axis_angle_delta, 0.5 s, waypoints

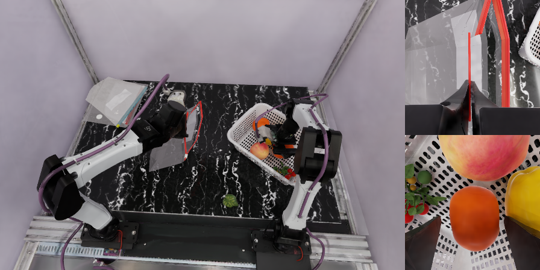R 364 -337 68, -6 20 -98, 98 19 -2, 83. L 338 60 221, 78 -23 -58, -16 -97 17, 2. Camera -188 -42 967, 55 4 -83, 6 -100 0

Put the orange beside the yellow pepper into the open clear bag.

right position: -0.2 0.2 -2.8; rotation: -0.75 -0.58 -0.32 2.2
left rotation: 0.72 -0.54 -0.43 0.7; gripper: 0.0
